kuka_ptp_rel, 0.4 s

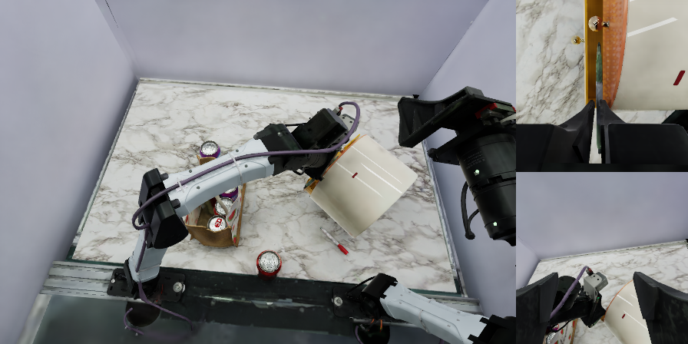R joints 45 56 105 -47 39 14, 218 -235 542, 99 10 2, 10 -96 -28, 90. L joints -57 118 119 -47 -4 -16, 291 -141 218, 43 -54 -72, -67 -73 14, 7. Camera -83 5 855, 48 2 -88, 8 -100 2

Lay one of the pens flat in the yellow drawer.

L: PTP_REL {A1 0.02, A2 0.09, A3 0.33, A4 -0.34, A5 0.00, A6 0.03}
L: GRIP(0.0)
